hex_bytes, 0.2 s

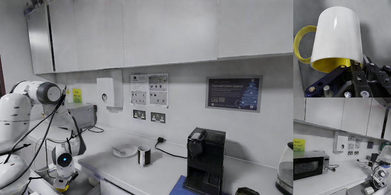R -540 691 890, -30 80 52, 75 -14 64, 10. Camera 551, 0 13 99, 100 2 0

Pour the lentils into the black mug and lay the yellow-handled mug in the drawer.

7DA7F38278037FA802C3A
